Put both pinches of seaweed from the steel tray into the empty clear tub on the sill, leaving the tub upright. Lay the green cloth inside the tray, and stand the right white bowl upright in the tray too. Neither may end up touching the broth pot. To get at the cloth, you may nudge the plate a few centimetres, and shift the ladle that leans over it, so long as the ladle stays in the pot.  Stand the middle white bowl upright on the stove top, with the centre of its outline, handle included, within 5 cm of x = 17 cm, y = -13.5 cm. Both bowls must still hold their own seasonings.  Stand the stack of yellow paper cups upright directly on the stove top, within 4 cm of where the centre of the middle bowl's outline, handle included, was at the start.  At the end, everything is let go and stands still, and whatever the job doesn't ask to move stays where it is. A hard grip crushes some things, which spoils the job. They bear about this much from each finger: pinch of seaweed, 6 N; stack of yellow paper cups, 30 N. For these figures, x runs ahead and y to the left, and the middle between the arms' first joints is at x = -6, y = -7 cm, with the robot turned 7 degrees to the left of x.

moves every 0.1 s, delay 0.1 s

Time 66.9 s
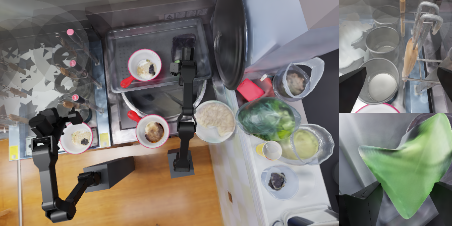C581 R522765358502592540508460591050 L377725290483565574598501521086

R500505500
hold
hold
hold
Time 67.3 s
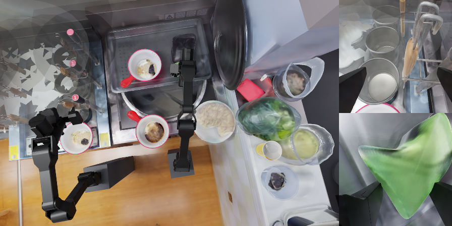C581 R522766358501592540508460591050 L377725290483565574598501521086

hold
R499499500500500500536
R500499500500500499536
R500489497500500500524
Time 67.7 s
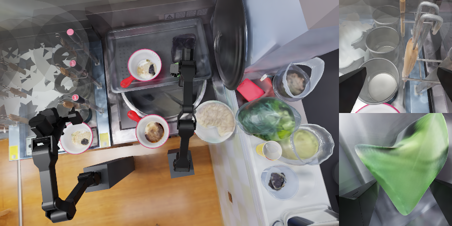C581 R522766359501592540508460591083 L377725290483565574598501521086

R500481493
R501466484501500500500
R501455478503500499500
R502452471508501499500
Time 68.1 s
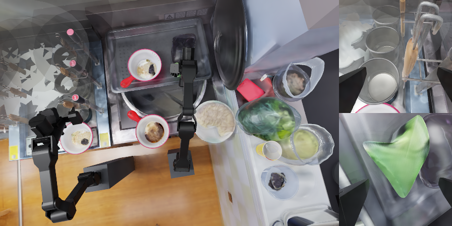C581 R522756355501591541508459591086 L377725290483565574598501521086

R503454466513502499500
R508460463514507501500
R513462462514511503500
R517465461512515504500
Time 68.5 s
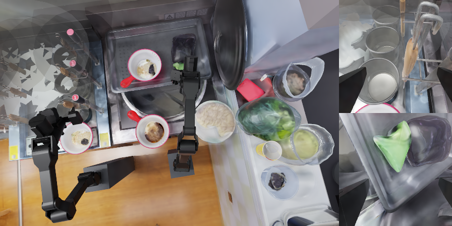C581 R524738342504583556513444582086 L377725290483565574598501521086

R518467461511515505500
R519468461510516506500
R519468461510516506500
R518467461511516506500
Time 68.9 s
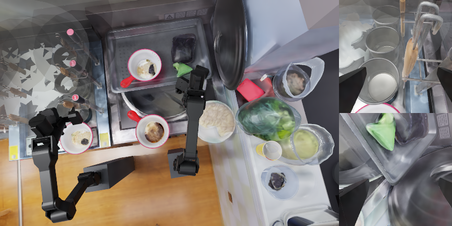C581 R532722325513573567536433565086 L377725290483565574598501521086

R519468461510516506500
R518468461510516506500
R518468461510516505500
R518467461511516505500
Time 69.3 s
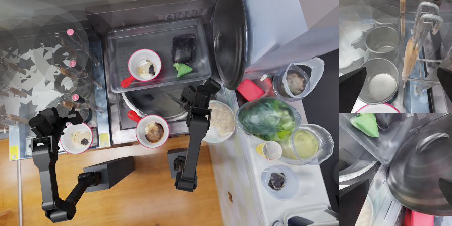C581 R538711312523565572551429548086 L377725290483565574598501521086

R518467461511515506500
R519467460511515506500
R519467461510516506500
R518467461510516506500
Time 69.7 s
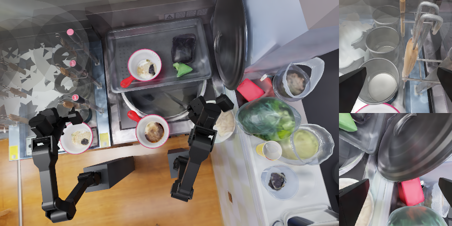C581 R545697297535556575565427524086 L377725290483565574598501521086

R518467461510516506500
R518468461510515505500
R517468462511515505500
R513476470508512504500
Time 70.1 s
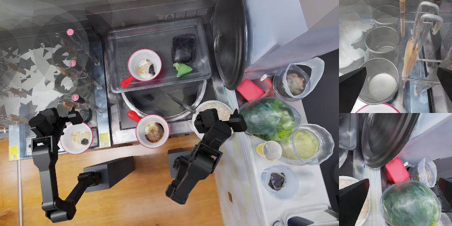C581 R553683282548548573572431498086 L377725290483565574598501521086

R509483479506508504500
R505492491503504502500
R502498498
hold
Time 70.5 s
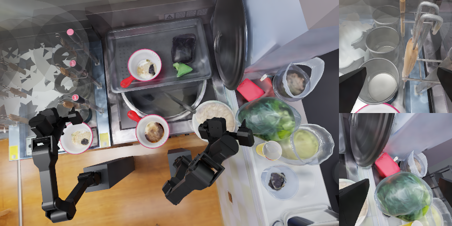C581 R556677275553545572574435485086 L377725290483565574598501521086

hold
hold
R504503500500502502500
R517511500501508506500
R534522498503515512500
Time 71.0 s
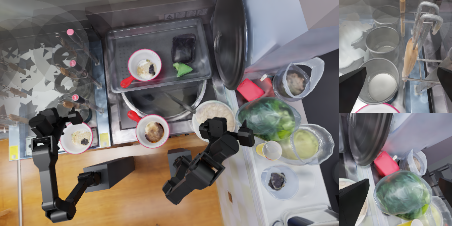C581 R558678274555546570575436483086 L377725290483565574598501521086

R550532493506523518500
R560542484509529521500
R565549474512533522500
R564554463514535522500
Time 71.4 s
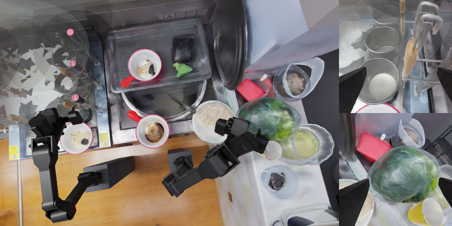C581 R578691270564555554577458451086 L377725290483565574598501521086

R557555454515535521500
R548553449515534519500
R536547451514530516500
R524538459511523512500
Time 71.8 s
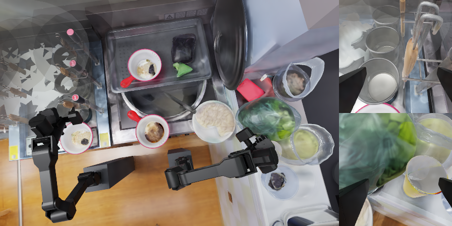C581 R600712252569565532550490414086 L377725290483565574598501521086

R513523474506514506500
R505509490502506502500
R501502498
hold
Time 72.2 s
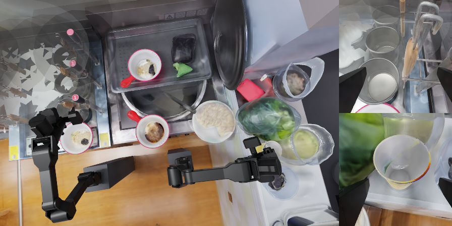C581 R605720244568569525534501406086 L377725290483565574598501521086

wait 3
R508506502
R526523509
R539538513
R532535511
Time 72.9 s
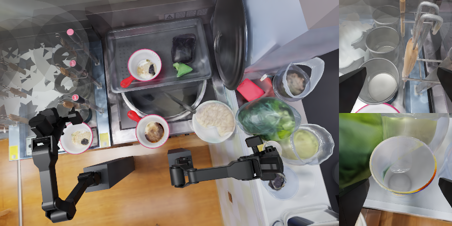C581 R611726246568568525534500406086 L377725290483565574598501521086

R515517505
R503504502
hold
hold
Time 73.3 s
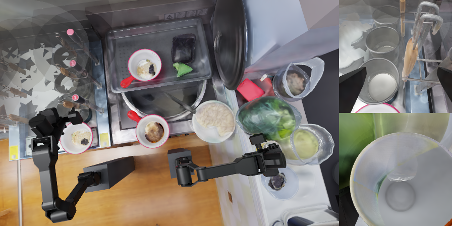C581 R617733247568569524533500406086 L377725290483565574598501521086

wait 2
R500500500501500500495
R500500500501500500495
R500500500500500500494
R500500500500500500494
R501501500500500500495
